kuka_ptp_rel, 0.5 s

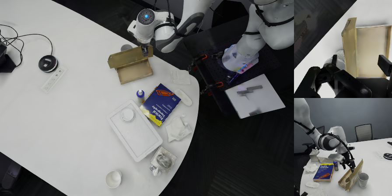R joints -7 26 -21 -127 -11 156 -6, 490 -288 217, -4 -22 -97, 18 96 -22, 79. Camera 698 256 1096, -11 -26 -96, -92 39 0

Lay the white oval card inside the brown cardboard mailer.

PTP_REL {A1 6.43, A2 -2.81, A3 -2.05, A4 -7.24, A5 -1.07, A6 2.64, A7 10.83}
GRIP(79.1)
